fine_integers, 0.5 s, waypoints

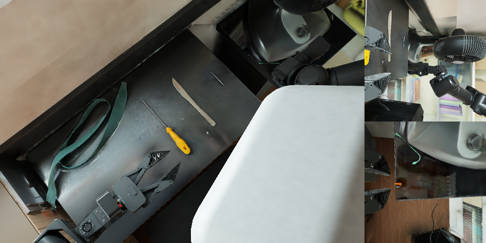R 213 -460 -70, 0 -34 -94, -100 1 0, 24. L 248 22 128, 0 -98 -18, -100 0 0, 35. Camera 166 58 877, 18 -16 -97, -66 -75 0
21329,-46027,-6961,20190,-20481,3546,2395,24810,2165,12846,13455,-13385,11163,3491

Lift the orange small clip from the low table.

20515,-48025,-10756,20093,-20516,3445,2420,24807,2177,12848,13430,-13394,11169,3450
